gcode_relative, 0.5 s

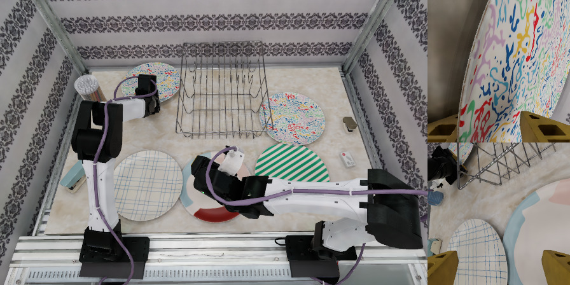R 207 21 152, 74 34 -59, -15 -77 -63, 66. L 569 256 23, 70 12 -70, 70 9 71, 33. Camera -111 1 849, 50 1 -87, -1 -100 -1

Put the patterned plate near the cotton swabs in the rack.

T1 G91 G1 X-31.7 Y28.5 Z-22.6 A8.5 B4.9 C1.0 S67.7
T2 G91 G1 X-12.1 Y-2.0 Z10.0 A1.3 B-10.5 C-0.3 S0.0
